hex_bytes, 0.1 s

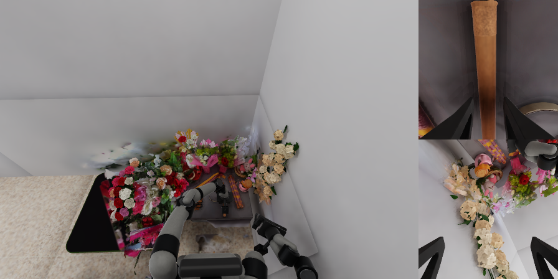R 254 855 278, -1 64 77, -87 -39 31, 89. L 98 1198 508, 1 100 -1, -100 1 2, 29. Camera 1228, 0 74 67, 100 0 0

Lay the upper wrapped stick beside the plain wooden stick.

8008008008008008000277F77C878C8157EE7F3AB0
